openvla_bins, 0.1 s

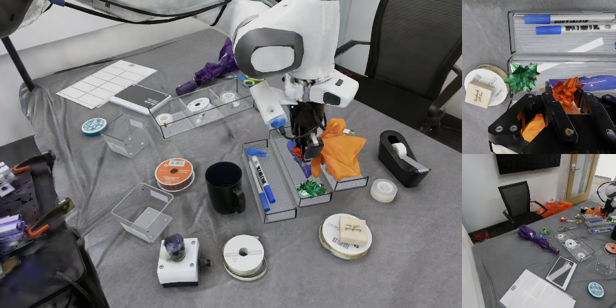R 163 4 720, 9 74 66, -17 -64 75, 34. Camera 601, -6 -75 -66

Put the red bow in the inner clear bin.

119 123 121 128 127 127 1
